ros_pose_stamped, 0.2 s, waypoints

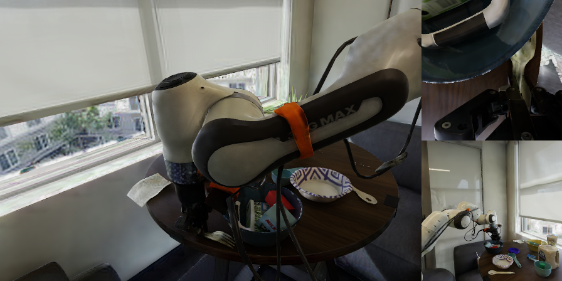R 652 354 15, 9 -11 -99, -31 94 -14, 11. Camera 298 622 412, 69 -62 -38, -69 -72 -8
pose: {position: {x: 0.6525, y: 0.3541, z: 0.0148}, orientation: {x: -0.161, y: 0.984, z: -0.064, w: 0.034}}
gripper: {position: 0.0115}

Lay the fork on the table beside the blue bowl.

pose: {position: {x: 0.6540, y: 0.3547, z: 0.0201}, orientation: {x: -0.160, y: 0.984, z: -0.063, w: 0.039}}
gripper: {position: 0.0000}
